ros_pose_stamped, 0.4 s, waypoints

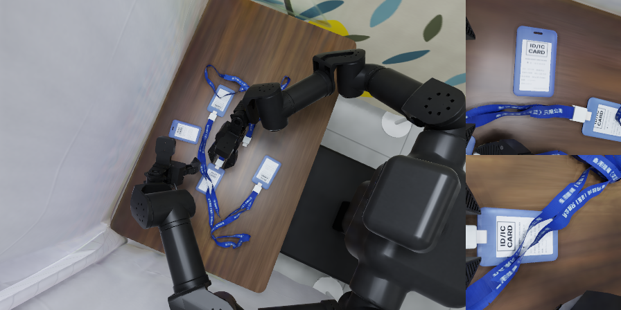R 447 40 25, 2 57 -82, 100 -4 0, 43. L 560 88 100, 9 -36 -93, -97 -23 0, 82. Camera 364 99 1110, 5 -9 -99, -90 -43 0
right_pose: {position: {x: 0.4472, y: 0.0403, z: 0.0252}, orientation: {x: -0.688, y: -0.661, z: -0.216, w: 0.209}}
right_gripper: {position: 0.0430}
left_pose: {position: {x: 0.5601, y: 0.0879, z: 0.1001}, orientation: {x: 0.772, y: -0.608, z: 0.148, w: 0.115}}
left_gripper: {position: 0.0817}

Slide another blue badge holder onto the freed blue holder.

right_pose: {position: {x: 0.4472, y: 0.0412, z: 0.0178}, orientation: {x: -0.687, y: -0.661, z: -0.216, w: 0.209}}
right_gripper: {position: 0.0000}
left_pose: {position: {x: 0.5608, y: 0.0882, z: 0.1000}, orientation: {x: 0.774, y: -0.605, z: 0.148, w: 0.116}}
left_gripper: {position: 0.0815}
